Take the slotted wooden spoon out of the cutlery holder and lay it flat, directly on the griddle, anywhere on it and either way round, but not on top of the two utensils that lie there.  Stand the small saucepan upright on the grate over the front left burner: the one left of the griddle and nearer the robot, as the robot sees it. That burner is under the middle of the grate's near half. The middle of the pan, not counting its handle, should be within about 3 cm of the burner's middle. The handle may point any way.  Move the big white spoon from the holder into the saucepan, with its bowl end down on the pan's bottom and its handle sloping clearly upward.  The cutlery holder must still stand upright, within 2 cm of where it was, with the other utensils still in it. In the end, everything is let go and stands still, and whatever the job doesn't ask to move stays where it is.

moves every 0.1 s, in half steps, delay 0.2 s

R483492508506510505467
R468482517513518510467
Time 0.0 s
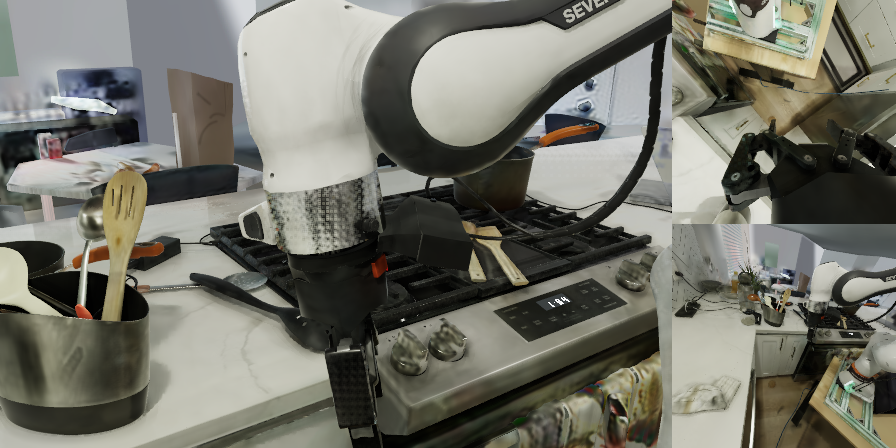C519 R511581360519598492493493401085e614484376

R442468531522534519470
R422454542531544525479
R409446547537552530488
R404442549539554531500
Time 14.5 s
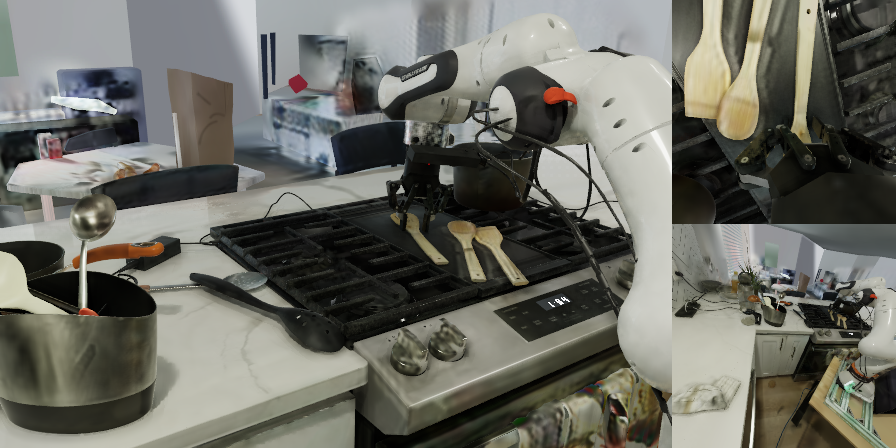C519 R544603557490599490403488480044e579521448

R505498504
R505500502
hold
hold
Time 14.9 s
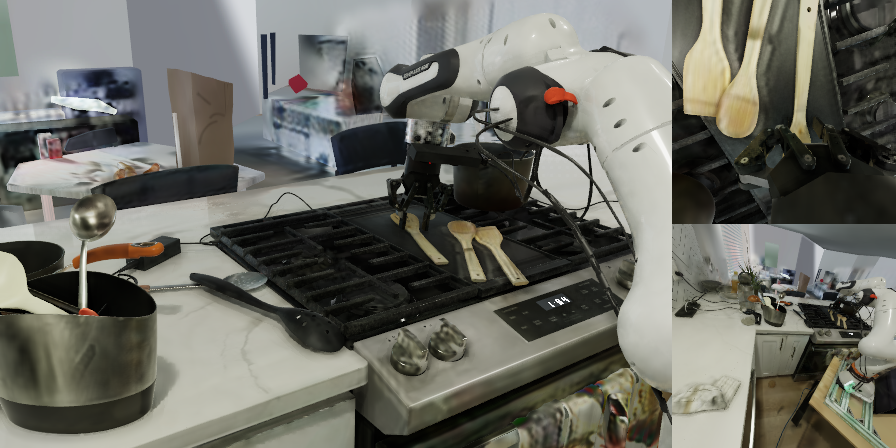C519 R544602557488599490403486480044e579521448

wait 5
R496474494499500502500
R493450490498500504500
R480420476494498508500
R470398460491496511500
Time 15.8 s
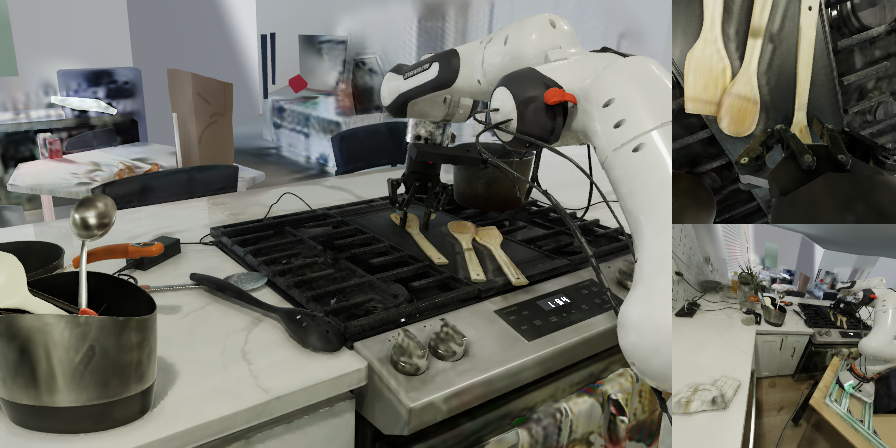C519 R544601558488599490403486480044e579521448

R436398432487494520500
R406408412483492528500
R380424392478490534500
R371434381476490535500
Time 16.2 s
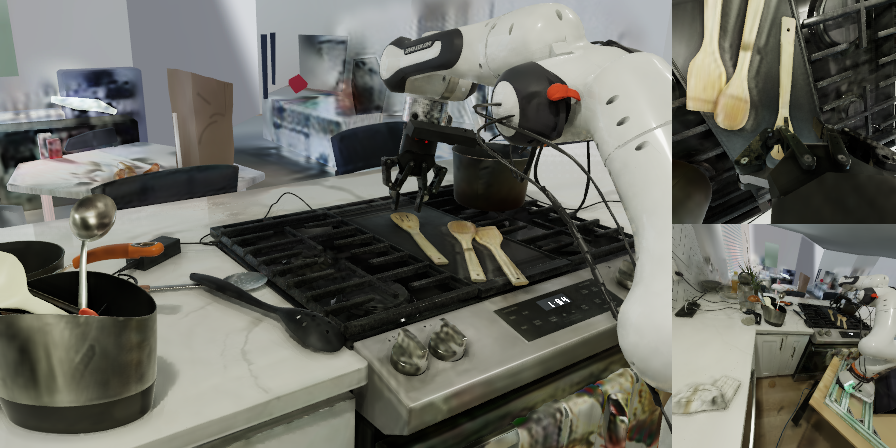C519 R537589554481597487405478478044e579519447

R370442374473490536500
R371444372474490534500
R373446369474490534500
R371448368474490534500
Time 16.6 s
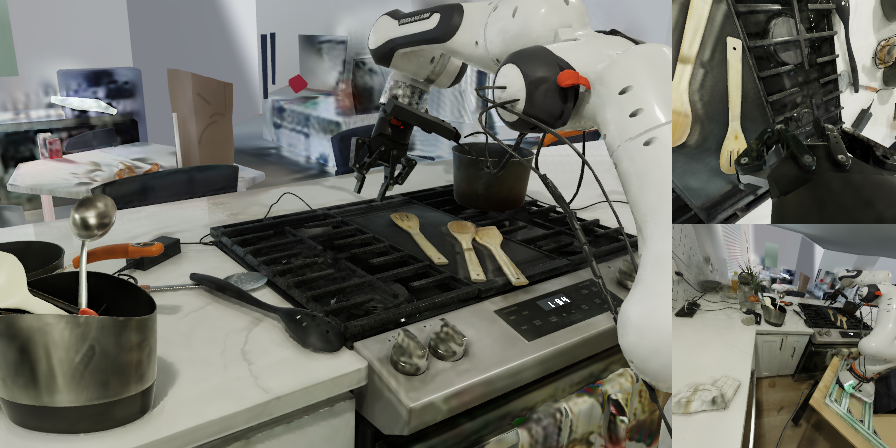C519 R516579541463590476412458476044e578515444

R372454366475490532500
R372462364475490531500
R374472365477490531500
R373480367479490532500
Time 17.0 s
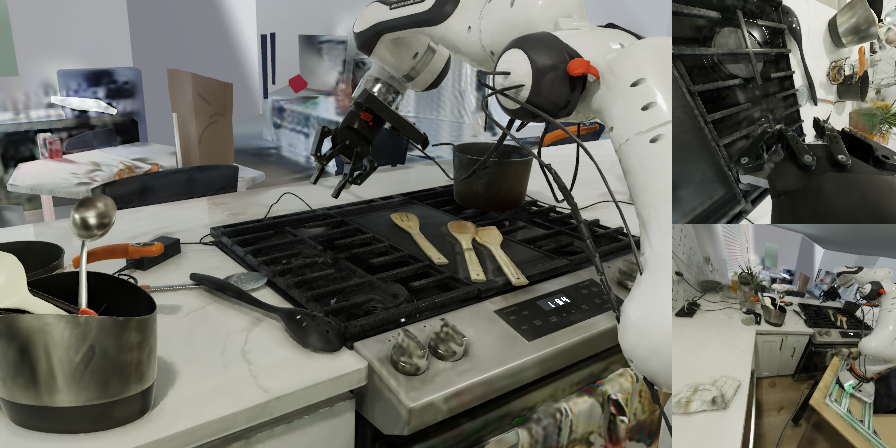C519 R494572525448577464424439478044e577513441

R372490370480490530500
R371498372481492529500
R368506373482492529500
R367512375482494529500
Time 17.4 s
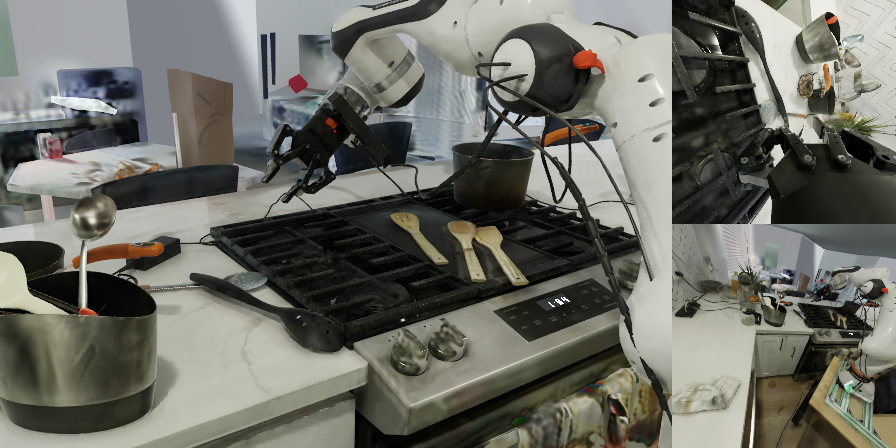C519 R473568508438562452438424482044e574511438

R367518377482492529500
R366524379481492529500
R368526384481492527500
R369526387483494528500
